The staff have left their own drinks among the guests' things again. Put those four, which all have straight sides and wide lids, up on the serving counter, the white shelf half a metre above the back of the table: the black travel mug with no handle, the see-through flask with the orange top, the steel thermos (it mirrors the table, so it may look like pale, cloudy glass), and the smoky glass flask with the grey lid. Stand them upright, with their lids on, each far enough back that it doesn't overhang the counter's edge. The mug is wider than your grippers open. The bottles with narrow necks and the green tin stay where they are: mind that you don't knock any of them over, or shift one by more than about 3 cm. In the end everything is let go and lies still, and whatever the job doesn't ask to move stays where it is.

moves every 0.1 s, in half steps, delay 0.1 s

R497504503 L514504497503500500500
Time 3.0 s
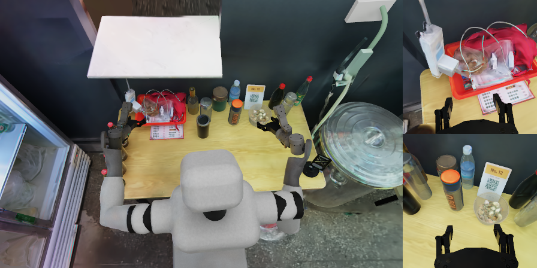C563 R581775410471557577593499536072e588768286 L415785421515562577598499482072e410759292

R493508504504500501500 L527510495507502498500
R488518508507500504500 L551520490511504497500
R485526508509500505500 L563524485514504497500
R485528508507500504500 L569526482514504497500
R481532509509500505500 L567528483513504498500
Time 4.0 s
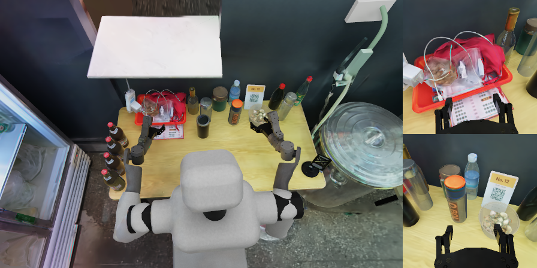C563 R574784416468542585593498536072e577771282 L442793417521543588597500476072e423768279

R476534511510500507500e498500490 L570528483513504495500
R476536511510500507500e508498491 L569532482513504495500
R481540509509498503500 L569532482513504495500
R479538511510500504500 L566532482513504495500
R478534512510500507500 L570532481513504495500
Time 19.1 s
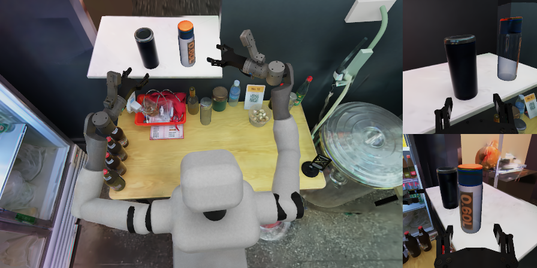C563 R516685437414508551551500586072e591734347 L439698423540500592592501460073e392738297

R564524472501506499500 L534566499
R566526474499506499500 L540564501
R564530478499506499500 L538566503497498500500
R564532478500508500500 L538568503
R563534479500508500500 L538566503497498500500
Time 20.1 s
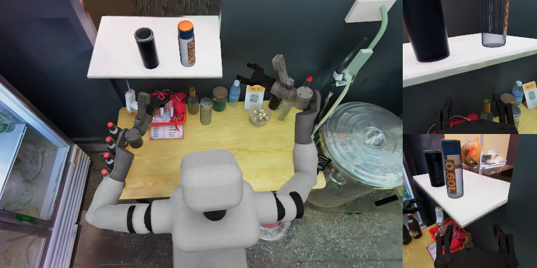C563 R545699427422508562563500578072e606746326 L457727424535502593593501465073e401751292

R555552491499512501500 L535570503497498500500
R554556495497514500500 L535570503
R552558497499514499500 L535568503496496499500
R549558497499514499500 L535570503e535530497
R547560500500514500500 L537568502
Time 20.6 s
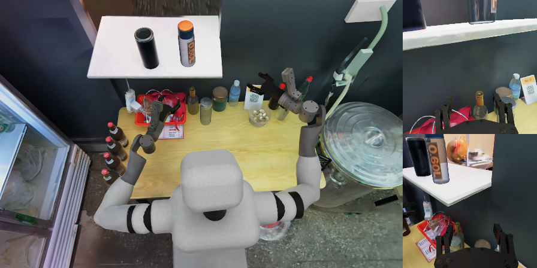C563 R558712426430508571571500570072e608752313 L466743424534503594594501466073e407757292

R544562500500514500500 L537570502497498500500
R542564501497514500500 L535570503
R541562500497514500500 L535570503497496500500
R541562503499516501500 L535570503
R541564503499516501500 L537568502
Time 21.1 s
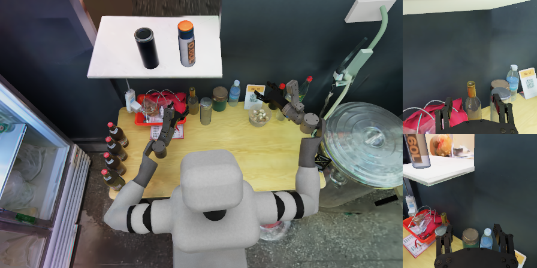C563 R570726426440508579580499560072e607757302 L476758425532504595595501468073e415762292

R541566503499516501500 L535570503497496500500
R543568504499516501500 L535572503494496500500
R543566504497514500500 L538570500
R543564504497514500500 L534566502
R543564504500516500500 L535568503499496501500
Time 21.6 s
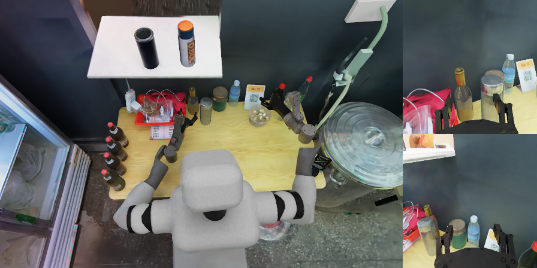C563 R580742427451508587587499549072e602762294 L485774425531506595595500469073e423767293

R541566503499516501500 L535566503
R541566503499516501500 L538564503497498500500
R543566504499516501500 L537564504
R541566503497514500500 L535564503499496501500
R543564504497516500500 L534562504e550512508
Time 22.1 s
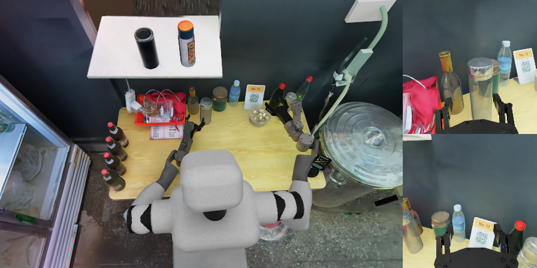C563 R590757428464508593593499537072e597764289 L495790426529507595596500471073e433770295

R543564504499516501500 L535562503
R538566503499514501500 L533560503497496500500
R541566503499516501500 L520542502
R543566504499516501500 L511520502
R541564503499514501500 L504512504
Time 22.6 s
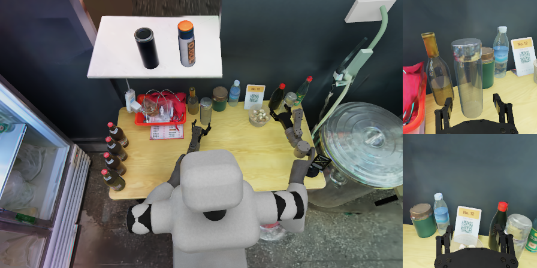C563 R602774429478508597598500522072e593766288 L502803426527509596596500473073e443772298

R540562504500514500500 L503506503
R541562506500516500500
R540562504499516501500
R540562504499516501500 Le490496510
R540562504499516501500 Le489496509
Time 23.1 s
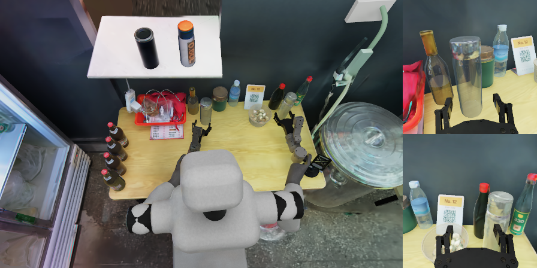C563 R612787430490508599600499510072e590767290 L503804426527509596596500473073e443772298

R536556506499514501500
R523536505500508500500
R519528504500506500500
R519530504500508500500
R519530504499508501500
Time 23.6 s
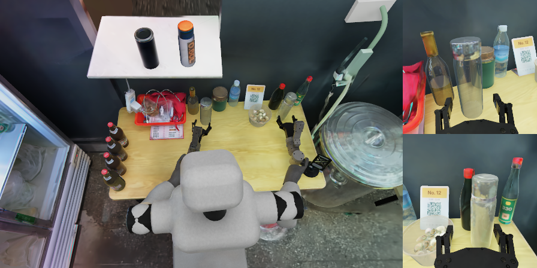C563 R620799430501509600600499499072e588768295 L503804426527509596596500473073e442771299

R513524504
R510516504500504500500
R509512503
R509512503
R507512501500502500500 Le490496507
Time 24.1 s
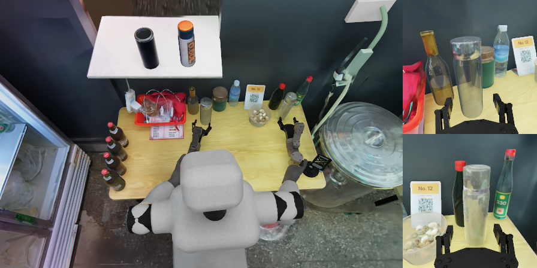C563 R622803431504509600600500496072e588768297 L503804426527509596596500473073e442771299

R506508503 Le490496507
R504506504500502500500
R506510503500504500500
R504506501
R499504501
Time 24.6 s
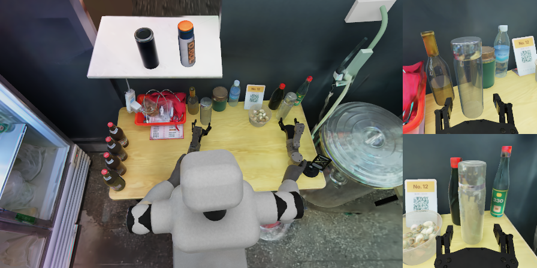C563 R624805431507509599600500493072e588768299 L502804426527509596596501473073e441771300

hold
hold
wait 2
R500500514 L502498513
R501500528 L504498525
R505498551 L510494548
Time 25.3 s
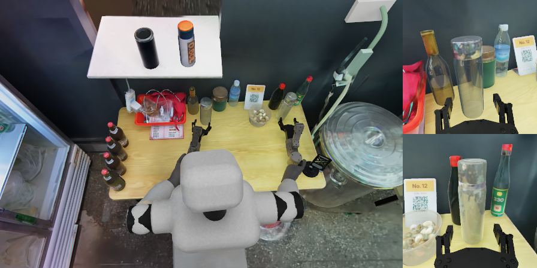C563 R624806433507509599600500493072e588767301 L503804428527509596596501473073e442770302

R508498565 L512494558
R508494559 L509492552
R506494546 L509496541
R504498537 L508498535
R502496524 L508498521
